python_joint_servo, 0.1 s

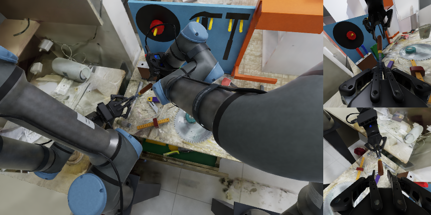R joints -45 -120 -103 -29 124 -79, 457 214 629, -22 57 -79, 81 56 18, 40. L joints -16 -116 -152 -60 25 175, 403 309 560, 77 -60 -23, -63 -65 -42, 10. Camera 97 -13 1296, 35 22 -91, 23 -96 -14
right.servo_j([-0.793, -2.103, -1.806, -0.506, 2.170, -1.383])
right.gripper.move(0.040)
left.servo_j([-0.283, -2.025, -2.650, -1.050, 0.435, 3.056])
left.gripper.move(0.010)

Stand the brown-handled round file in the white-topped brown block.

right.servo_j([-0.766, -2.124, -1.809, -0.468, 2.162, -1.352])
right.gripper.move(0.035)
left.gripper.move(0.000)
